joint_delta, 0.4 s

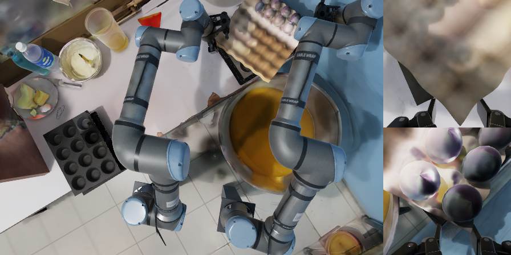R joints -97 -146 -29 -86 106 -97, 868 -387 196, 18 25 -95, 98 -1 18, 42. L joints -91 -128 -63 -74 75 71, 765 8 180, 8 -25 -96, -96 -29 0, 59. Camera 315 -57 1256, 6 10 -99, 17 -98 -8

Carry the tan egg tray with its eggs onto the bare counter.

R500498501501499500501 L498499505496500502501
